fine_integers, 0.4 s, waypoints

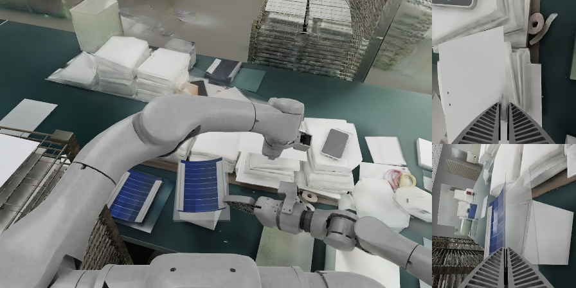R 387 -67 184, 47 80 -38, 1 -43 -90, 2. L 561 -221 203, 41 -10 -91, -88 23 -42, 11. Camera -109 -4 982, 67 -3 -74, -1 -100 3
38704,-6668,18372,-19670,2956,-4991,152,56102,-22078,20330,-17350,22368,-4935,1134

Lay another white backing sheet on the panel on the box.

38671,-6843,16679,-20317,2965,-5278,51,56095,-22080,20335,-17374,22378,-4910,482
